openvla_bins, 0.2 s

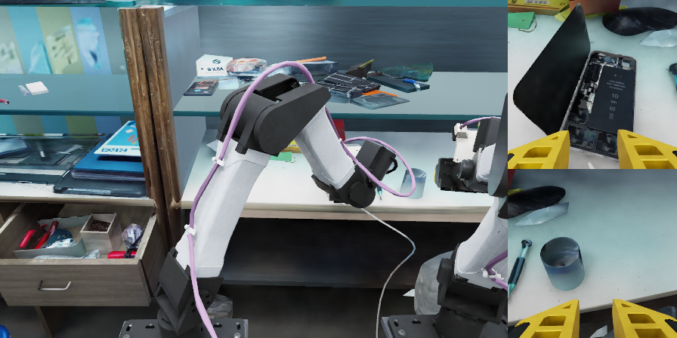R 438 12 800, 16 -1 99, 98 9 -16, 18. L 219 37 877, 7 -6 100, 100 -4 -7, 28. Camera 510, 0 -88 -48

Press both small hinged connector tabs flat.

128 128 128 128 128 128 50 134 123 141 124 112 125 51
